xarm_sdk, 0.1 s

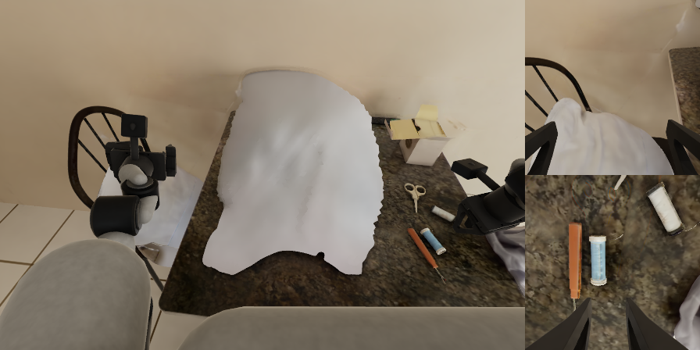R 370 -362 97, 21 5 -98, 25 -97 0, 27. L 537 327 172, 96 13 -23, 9 -98 -17, 89. Base. Camera 65 62 560, 70 0 -71, 0 -100 0
right.set_servo_cartesian([370.1, -361.7, 96.8, 179.9, -12.4, 14.2])
right.set_gripper_position(258)
left.set_servo_cartesian([536.9, 327.2, 171.6, -143.5, -73.1, -30.3])
left.set_gripper_position(843)
base.move(0.0, 0.0, 0.0)

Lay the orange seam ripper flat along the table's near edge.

right.set_servo_cartesian([370.1, -361.7, 96.8, 179.9, -12.3, 14.2])
right.set_gripper_position(256)
left.set_servo_cartesian([536.9, 327.2, 171.5, -143.5, -73.1, -30.3])
base.move(9.8, 1.2, 0.1)
